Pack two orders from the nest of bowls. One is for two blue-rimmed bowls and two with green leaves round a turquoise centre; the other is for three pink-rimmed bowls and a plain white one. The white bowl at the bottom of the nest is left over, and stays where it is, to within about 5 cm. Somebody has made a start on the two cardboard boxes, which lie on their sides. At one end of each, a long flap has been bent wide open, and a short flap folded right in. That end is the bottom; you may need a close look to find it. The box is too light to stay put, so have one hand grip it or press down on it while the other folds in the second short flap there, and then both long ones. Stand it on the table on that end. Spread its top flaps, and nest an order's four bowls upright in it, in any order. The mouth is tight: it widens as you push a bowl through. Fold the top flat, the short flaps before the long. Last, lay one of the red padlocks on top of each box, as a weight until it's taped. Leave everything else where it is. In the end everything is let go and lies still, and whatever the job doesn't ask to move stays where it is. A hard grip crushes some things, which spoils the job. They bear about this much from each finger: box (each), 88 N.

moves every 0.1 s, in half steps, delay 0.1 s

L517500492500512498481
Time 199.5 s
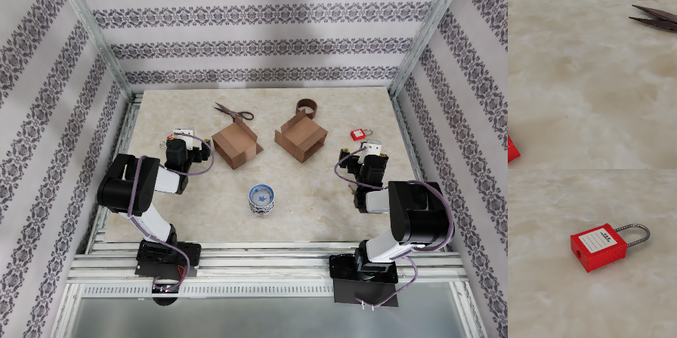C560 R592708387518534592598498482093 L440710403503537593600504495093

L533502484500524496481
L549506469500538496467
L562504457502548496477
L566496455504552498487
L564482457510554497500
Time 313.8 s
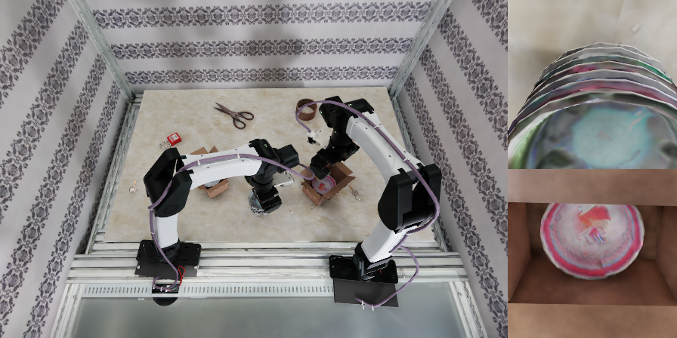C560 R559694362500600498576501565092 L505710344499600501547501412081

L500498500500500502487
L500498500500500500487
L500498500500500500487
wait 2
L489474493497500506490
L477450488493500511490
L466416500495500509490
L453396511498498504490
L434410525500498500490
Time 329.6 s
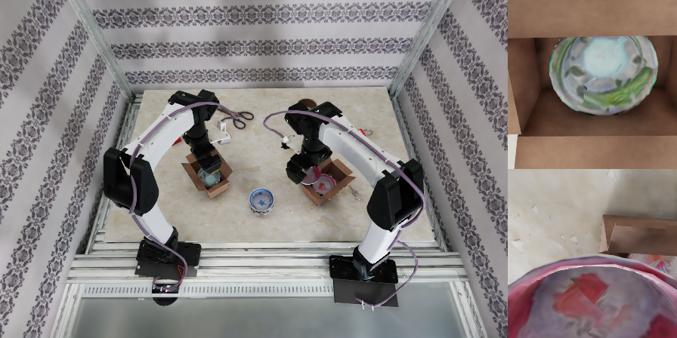C560 R540692358501600498573501568079 L458693370498600499556500417092

R577500528508508503490
R561496528511508505490
R549512527513504505490
R539524528515502504490
R537530530515502504490
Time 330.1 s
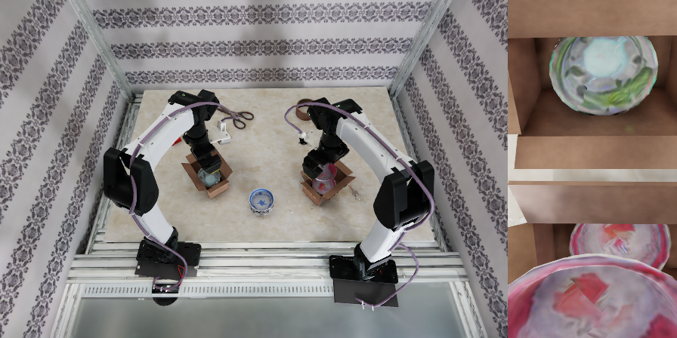C560 R553695361501600497577502564079 L458693370498600499556500417093

R534526533517504504490
R519520524515500504490
R507518513512498503490
R503514506510498503490
R504512504508500503490
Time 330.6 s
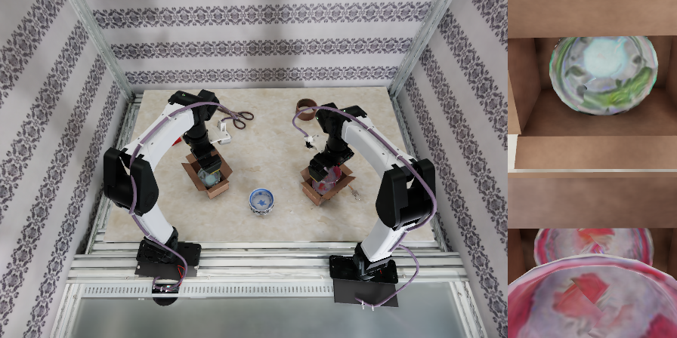C560 R558702363501600497578502563079 L458693370498600499556500417093

R504510504508500503490
R504508504508500503490
R504510504508502501490
R504510504508502501490
R503504506508502501490
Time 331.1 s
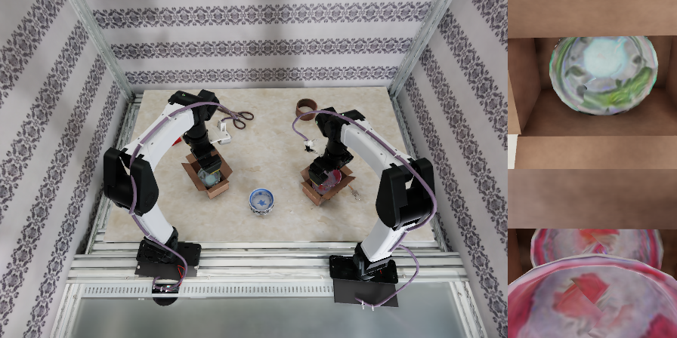C560 R559705362501600495577502563079 L458693370498600499556500417093

R503500506510502503490
R503496508510502503490
R503496506510502503490
R503494508510502503490
R503494508510502503490
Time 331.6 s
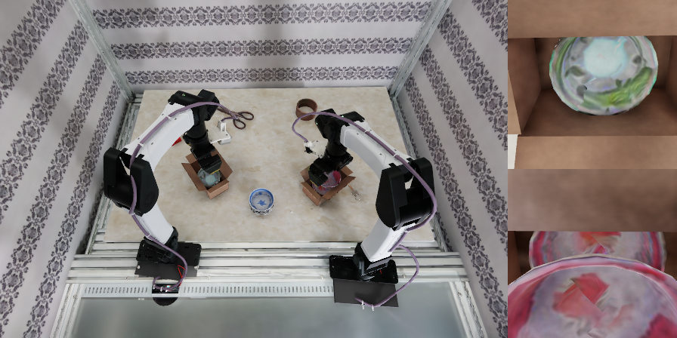C560 R559706361501600495577502563079 L458693370498600499556500417093

R503492506508502501490
R501494506
hold
hold
hold
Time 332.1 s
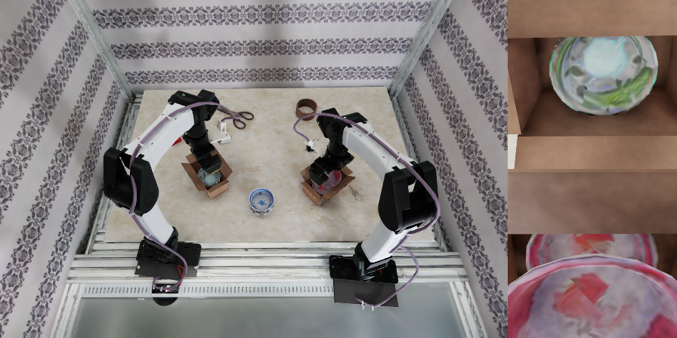C560 R559705362500600499578501563079 L458693370498600499556500417093

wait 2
R500520502502500500490
R499538506506500501490
R500548502
R498542504506500501490
R497526508506500501490
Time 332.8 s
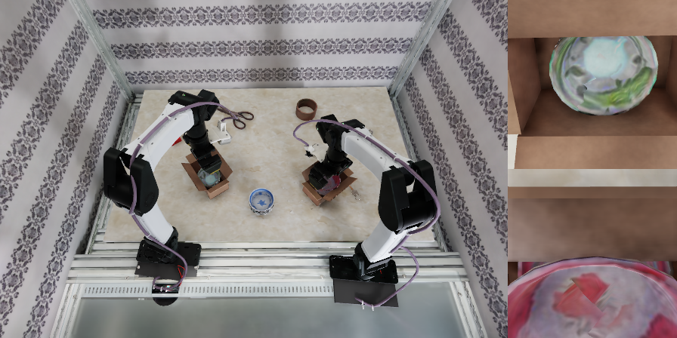C560 R559711361500600500578500563079 L458693370498600499556500417093

R498528504
R500534500
R502538496
R503540492494500497490
R504540485490500497490
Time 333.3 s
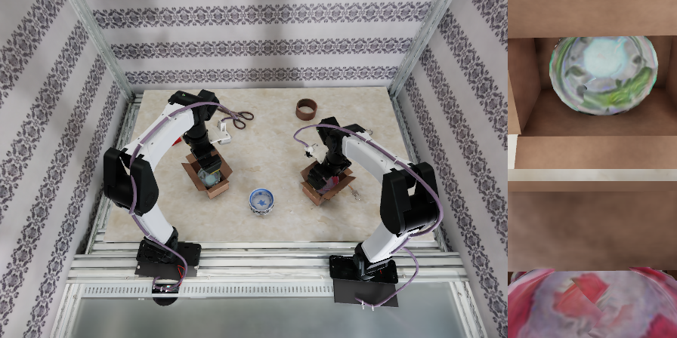C560 R559713363498600505577499563079 L458693370498600499556500417093

R506542483487500495490
R506540483487500495490
R505534487490500497490
R503528488490500497490
R505528487489500495490
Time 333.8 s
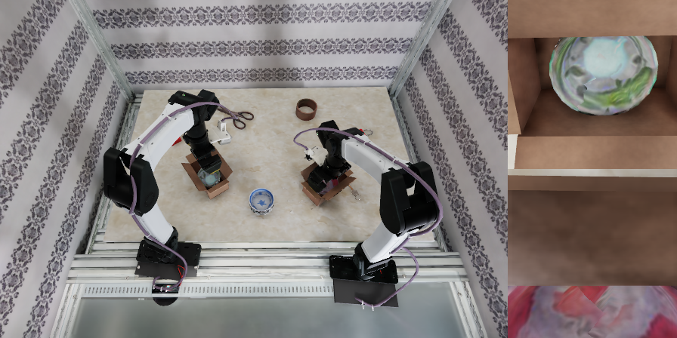C560 R559716362498600504578499563079 L458693370498600499556500417093

R505528487489500495490
R503528488490500497490
R505526487490500497490
R505526487490500497490
R503522488490500497490
R503522488490500497490
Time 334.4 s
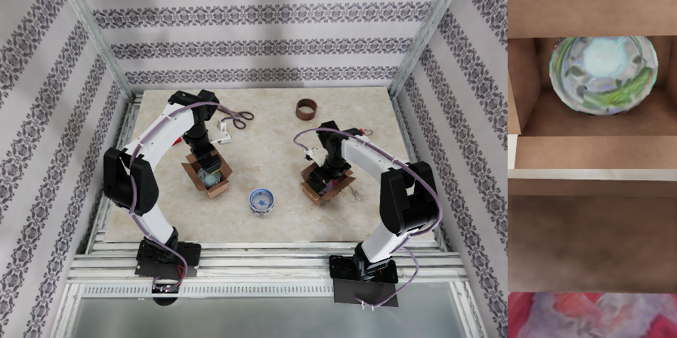C560 R559716362498600504578499563079 L458693370498600499556500417093

R503508490487500495514 L519502490502500498500
R501494492485500496500 L540504482502502498500
R501492492485500496505 L563506467
R499496488486500498500 L579502463504504498500
R499494488490500499500 L575502464
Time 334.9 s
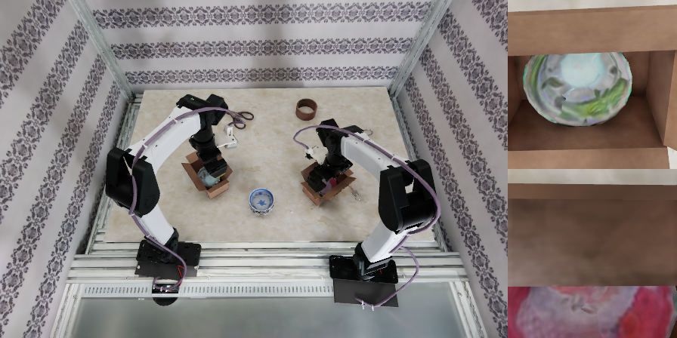C560 R560715362500600502578499563087 L464695367498600498553500415093

R499482486490500499506 L575502464506498495500
R498470484490500499506 L572504462504498498500
R498462482488500497505 L572506462
R498454484490498497500 L574506462502498498500
R499446488492500499500 L577506464
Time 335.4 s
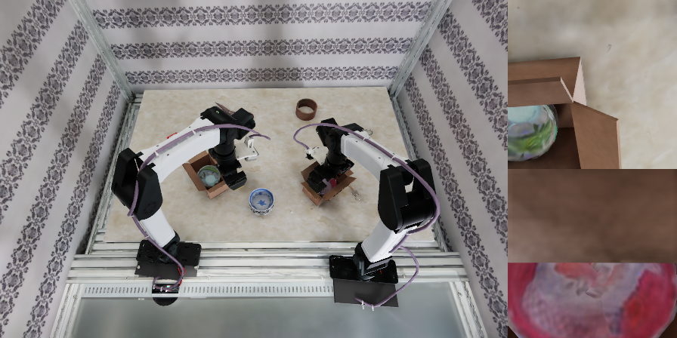C560 R560714361501600499578500563091 L479696357498600499549500413093

R500446486492500499500 L577502468504496496500
R499436486492500501500 L579496471505498493500
R499430488494500501500 L576492478505498493500
R497426490 L568492481505496493500
R497434488 L557492486505496493500
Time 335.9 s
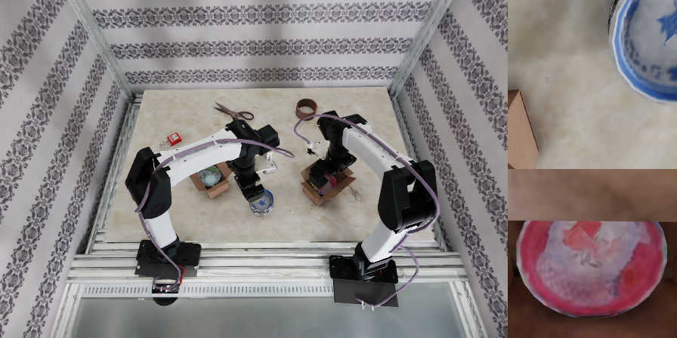C560 R560706361502600496578501563091 L492699349496600499547501412093

R499444486 L543490489503496494500
R497450490 L540488494503498494500
R496454496500500502500 L538488496503498494500
R494456501 L534490494503500494500
R494460501502500504500 L532490495503500494500
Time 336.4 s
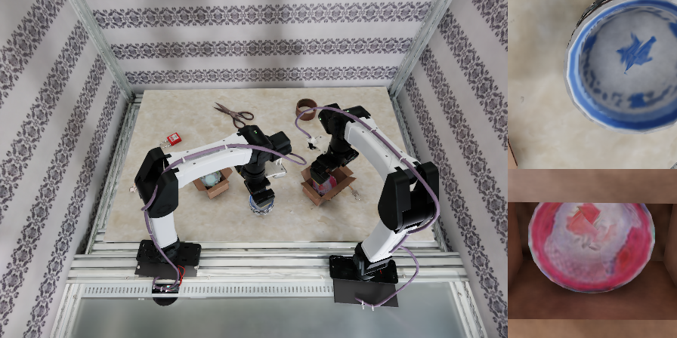C560 R560699361502600496578501563091 L498700346496600499548501412093

R494462503502498504500 L530488495503500494500
R494464503504498504500 L532488497503500494500
R494464505 L532490497503500494500
R494468503 L526490499503500494500
R494470501 L520488502503500494500
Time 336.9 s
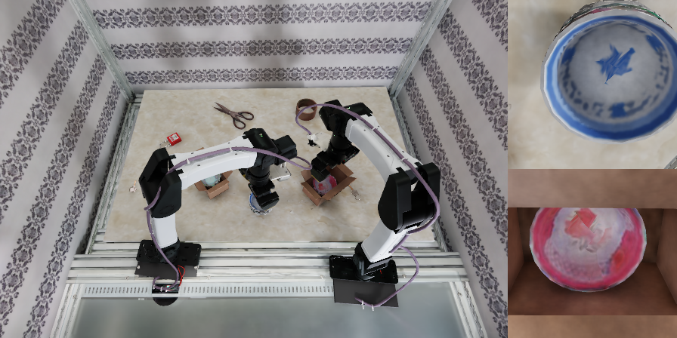C560 R560697362501600498578500563091 L501700344496600499547501412093

R496474496 L519486504503500494500
R496478496 L517486506503500494500
R496478496 L517486506503500494500
R496478496 L517488504503500494500
R496480496 L512490503
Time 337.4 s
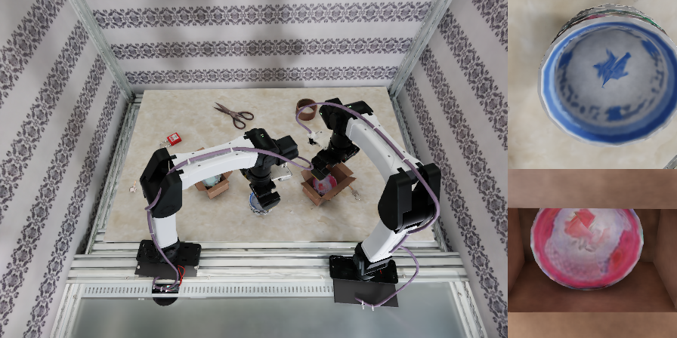C560 R560695363501600499578500563091 L502700344497600500548501412093

R498488496 L508496501
R498494496 L504498502
R498496498 L504498502
hold
hold
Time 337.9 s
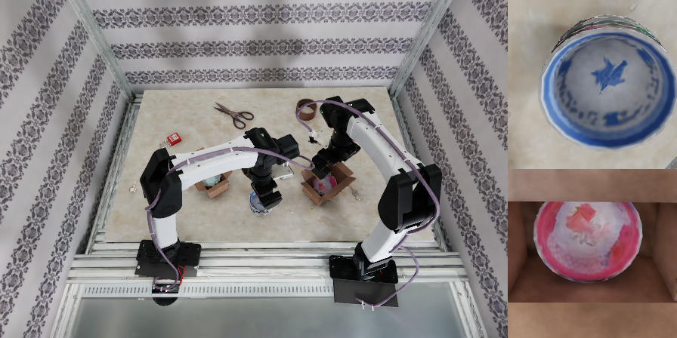C560 R560693362501600498578500563091 L504699344499600501548501412093

hold
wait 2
L511516505502500496500
L521532510503500494500
L519550508501500494500
L510564503
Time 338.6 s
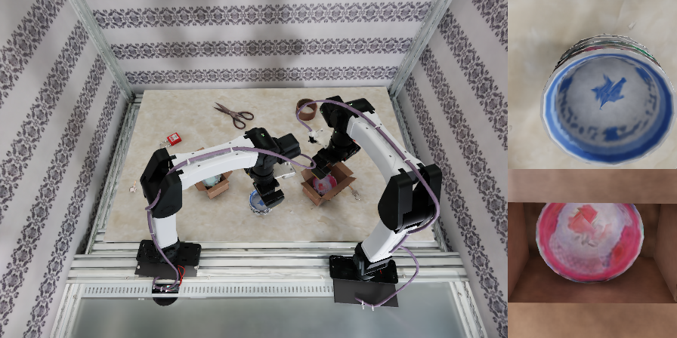C560 R559693362501600498578501563091 L506700345502600503548501412093

L504562500
L504552500
L502536500
L496532496498500502500
L489530493498500504500
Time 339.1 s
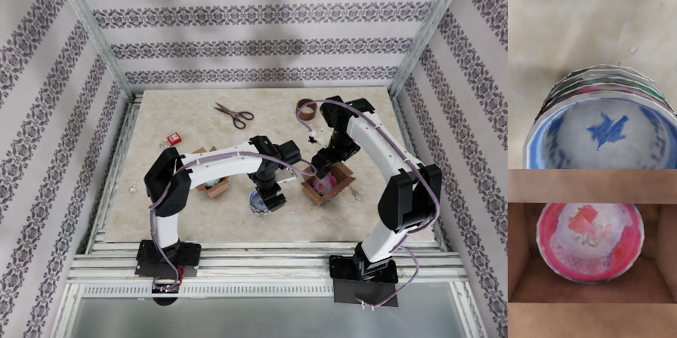C560 R559693362501600498578501563092 L508708346503600503548501412093

L483532490497500508500
L481532488495500509500
L481532490495500509500
L479532490495500509500
L481526492497500508500
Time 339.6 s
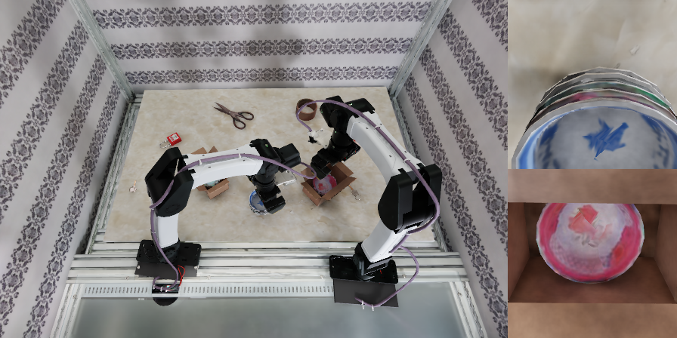C560 R559693362501600498578501563092 L507711345502600502548501412093

L483520492497500506500
L485516494497500506500
L485516494497500506500
L485516494497500506500
L485516494497500506500
L487514493
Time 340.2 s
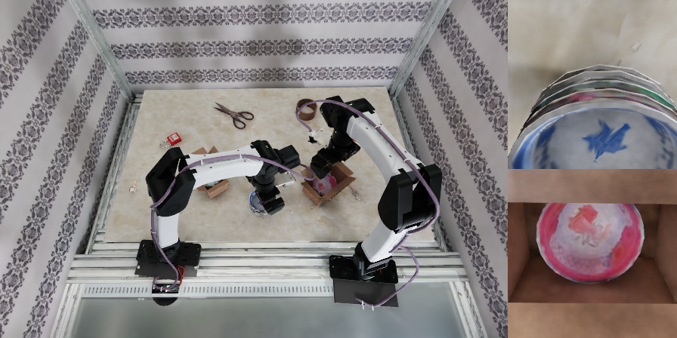C560 R559693362501600498578501563092 L506712345501600501548501412093

L490510497
L496504498
hold
hold
hold
L498500500500500500474
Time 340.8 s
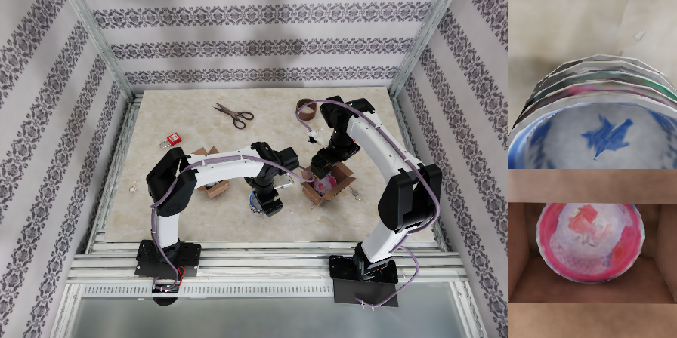C560 R559693362501600498578501563092 L505714344499600500548501412093

L498500500500500500474
L498500500500500500486
L498500500500500500487
L498500500500500500487
L498500500
L500500500
L500500500
L487474493499500506490
L475448489495500511490
L462410498495500509490
L455376509498498504490
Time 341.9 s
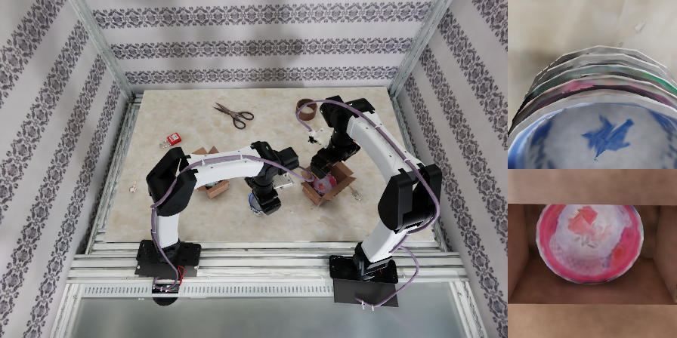C560 R559693362500600498578501563092 L504712344497600499548501412081

L433372529502498500490
L410372546505496493490
L401402551505498493490
L402428547504500496490
L414452541504504498490
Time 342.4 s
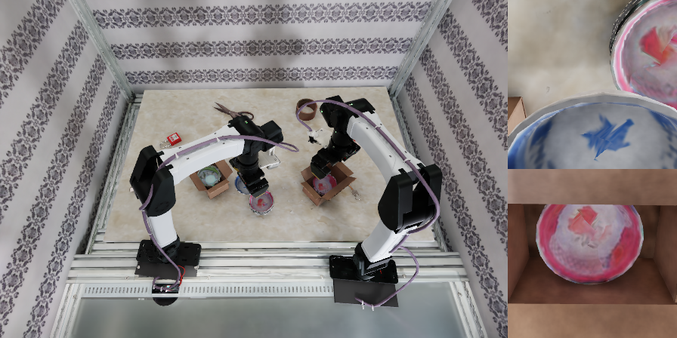C560 R559693362500600498578501563092 L492696352498600500554501416081

L415468537502506498490
L413476535502506500490
L411476534502506500490
L438474519504508498490
L440478523506508497490
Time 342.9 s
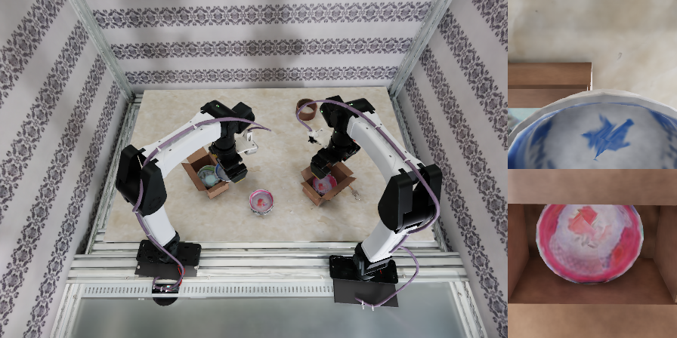C560 R559693362500600498578501563092 L477694362498600499557500417081

L437482529506506497490
L426484542508504497490
L443482534510504497490
L459498531512506495490
L469510527513508495490
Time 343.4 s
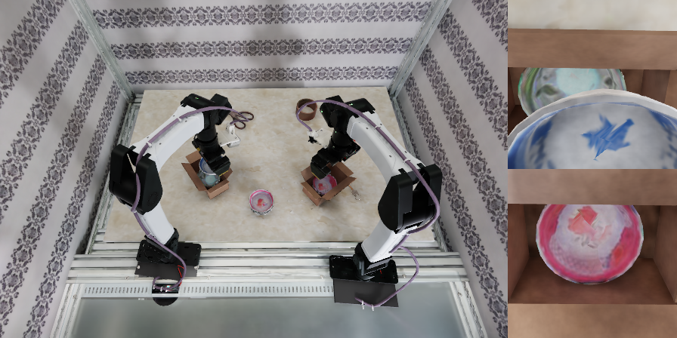C560 R559693362500600498578501563092 L464696368498600498558499419081

L469516529513506495490
L472510535515504494490
L485504526513506495490
L494502515512506497490
L496500504510506497490
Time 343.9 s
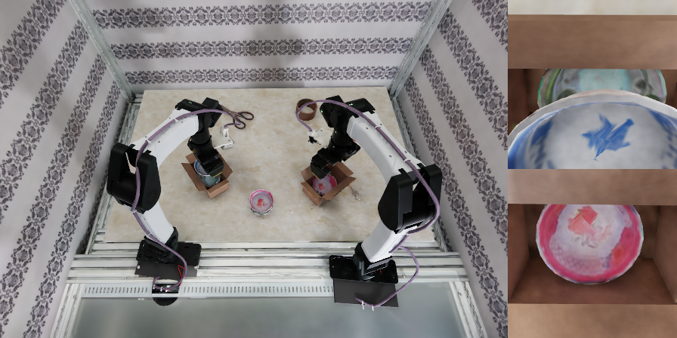C560 R559693362500600498578501563092 L459703371499600498557499418081

L496498502508504499490
L496494502508504499490
L496492504508502497490
L496494502508502499490
L496494502506502499490
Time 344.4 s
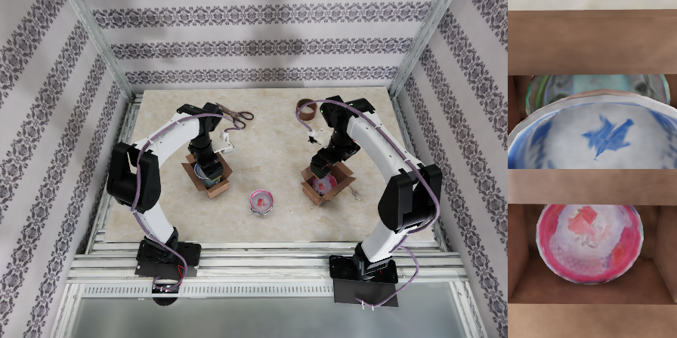C560 R559693362500600498578501563092 L458707370498600496557498418081

L497488506508502497490
L499484508508502497490
L499482508508502497490
L499482506508502497490
L499482506508502497490
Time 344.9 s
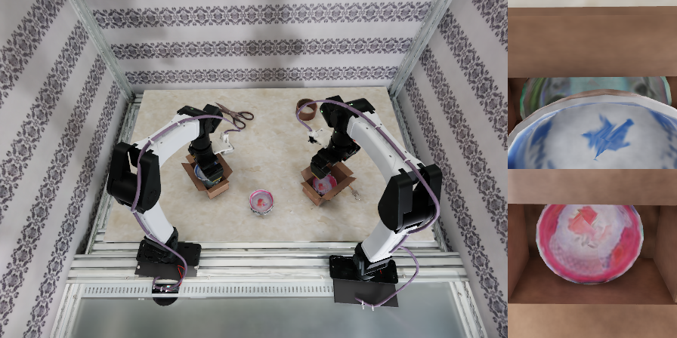C560 R559693362500600498578501563092 L458708369498600496557498418081

L499482506508502499490
L499482506508502499490
L499484506506502499490
L498488504
L498494504
L498496504
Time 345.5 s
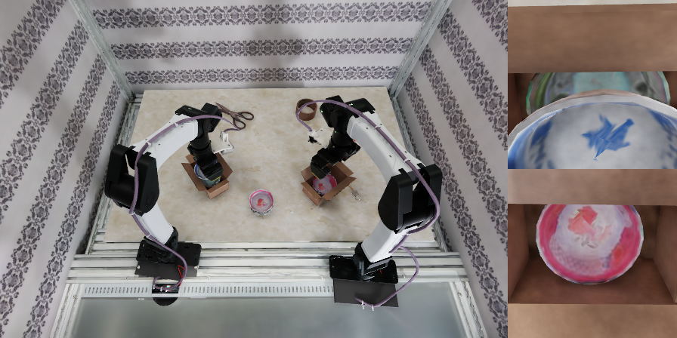C560 R559693362500600498578501563092 L458706370499600499556499417081

L498496504
L498496504
L498496504
L500496504
hold
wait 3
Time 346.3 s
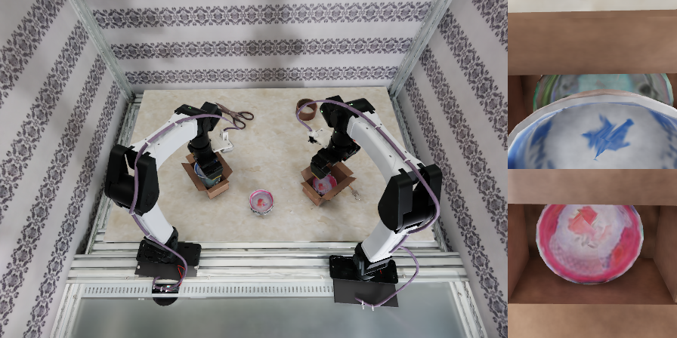C560 R559693362500600498578501563092 L458705370499600500556500417081

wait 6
L500520500502500498490
L502538504506500497490
L500552500
L500556498
L502540504506500497490
L502534504
L500538500
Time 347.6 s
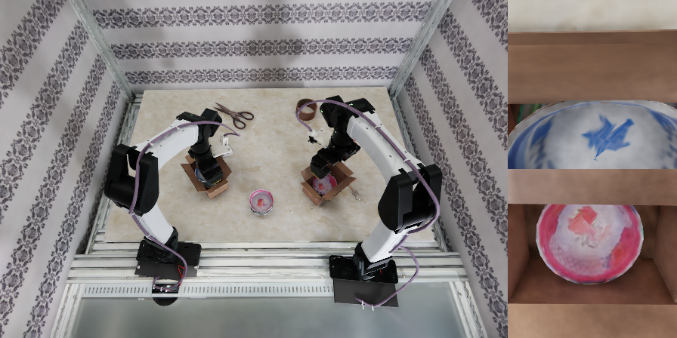C560 R559693362500600498578501563092 L458711370499600500556501417081

L500542496
L497544494
L495548488494500503490
L492552485492500503490
L492552483490500503490
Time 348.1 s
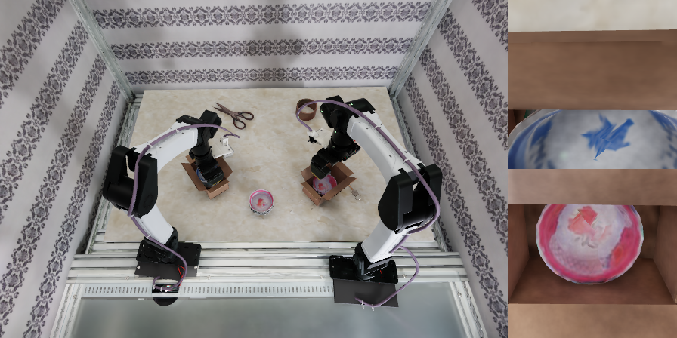C560 R559693362500600498578501563092 L458713370501600504556503417081

L492548483490500503490
L494540485490500503490
L497532490492500503490
L497532488492500503490
L497532488492500503490
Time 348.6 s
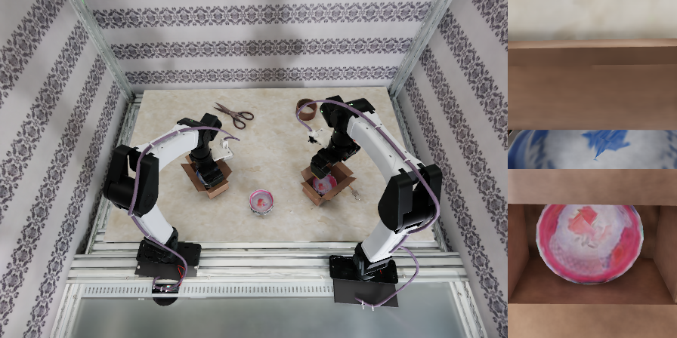C560 R559693362500600498578501563092 L458715369500600503556502417081

L497530488492500503490
L495528487492500503490
L495526487492500503490
L495526487492500503490
R474504499500496500500 L497510490490500503514
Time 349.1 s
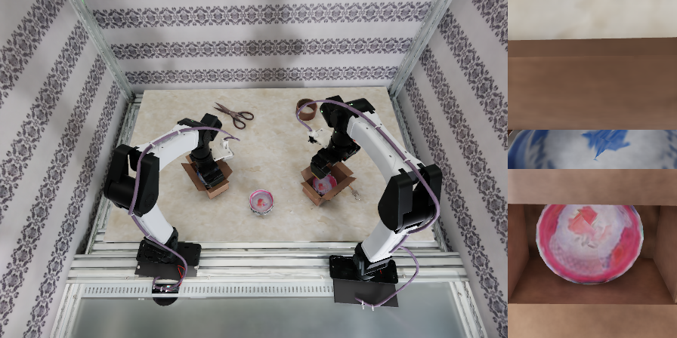C560 R559693362500600498578501563092 L458716370500600503556502417081

R448506500500492500500 L497494492488500503500
R421508496500488500500 L497492494488500503500
R409514496500490500500 L501496488488500503496
R409524496496494498500 L501496490492500501495
R436530499494500497500 L501496490494500501500
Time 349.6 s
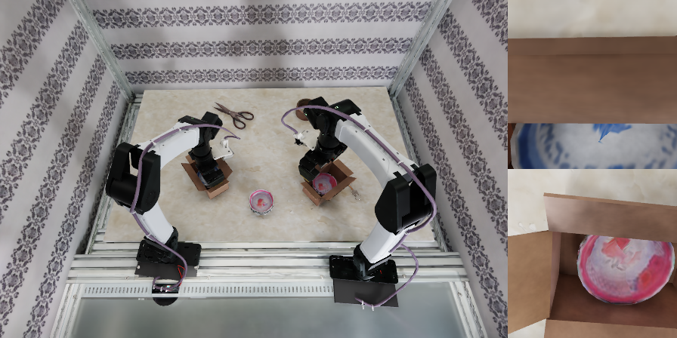C560 R548692361499600501571500571092 L457715370498600501556502417089

R435530497496500496500 L501484492494500501506
R431528491496500498500 L501474492494500501506
R416528485496496498500 L501464490494500501500
R432528489 L501468490
R434530485496500496500 L501466488
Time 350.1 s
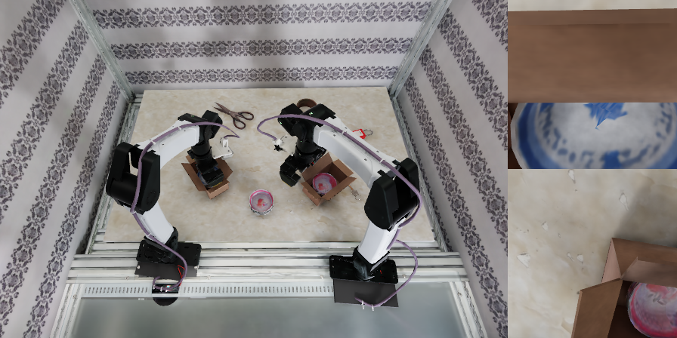C560 R533693358499600501566500575092 L457713369497600499556501417092

R432530481496500496500 L499460488494500499500
R419532475496496496500 L501452488
R435530479496498496500 L501456492
R439532476496498496500 L501448490
R443532474496500496500 L501438490
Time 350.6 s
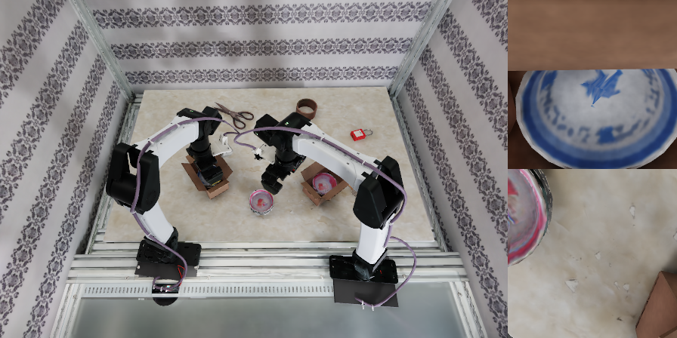C560 R520695353499600501560500580092 L457709369496600496556499417092

R441532474496500496500 L501430494
R441532472496498496500 L501436490
R456530483496502496500 L499448486
R466530486496504496500 L501454490
R470530487495504494500 L502456496504500496500
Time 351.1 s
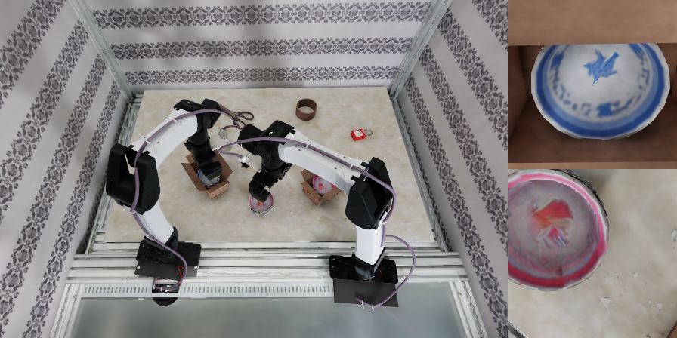C560 R511696348499600501557500582092 L457701369496600495556499417092

R472530487495502494500 L504458502506500495500
R472530487495502494500 L504462500506500495500
R479528488495502494500 L504464500506500495500
R479528490495502494500 L504464502506500495500
R479528490495502494500 L504464502505500493500
